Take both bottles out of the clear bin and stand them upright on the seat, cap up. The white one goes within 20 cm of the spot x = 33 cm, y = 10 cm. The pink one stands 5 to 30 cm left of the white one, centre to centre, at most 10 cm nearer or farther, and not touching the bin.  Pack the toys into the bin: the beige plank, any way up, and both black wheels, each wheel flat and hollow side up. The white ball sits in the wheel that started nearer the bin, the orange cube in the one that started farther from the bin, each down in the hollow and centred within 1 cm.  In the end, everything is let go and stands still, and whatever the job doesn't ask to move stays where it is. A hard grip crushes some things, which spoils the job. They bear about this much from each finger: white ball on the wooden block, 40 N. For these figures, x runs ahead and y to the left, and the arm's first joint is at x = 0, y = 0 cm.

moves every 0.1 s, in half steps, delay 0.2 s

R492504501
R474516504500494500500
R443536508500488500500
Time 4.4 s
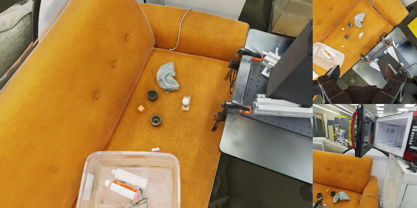C564 R549550386500600498589501545085

R406564507500480500500
R367596500500472500500
R332632485500466500500
R307670460500460500500
R345644461500468500500
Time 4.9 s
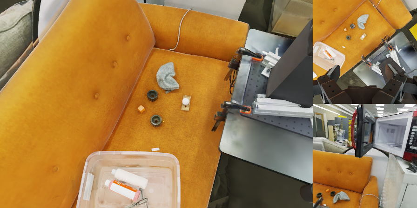C564 R536557388500600498585501553085

R337672432500464500500
R337702399502460498500
R375668410500468498500
R372704378502462498500
R414656403500472498500
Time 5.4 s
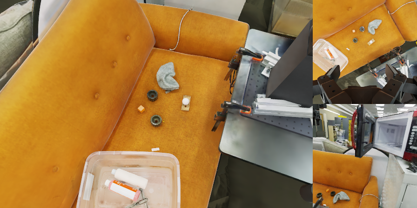C564 R508585378500600499572501569085

R413694369500466498500
R421728335500462500500
R442690361500468500500
R457718334500464500500
R479662374500474498500
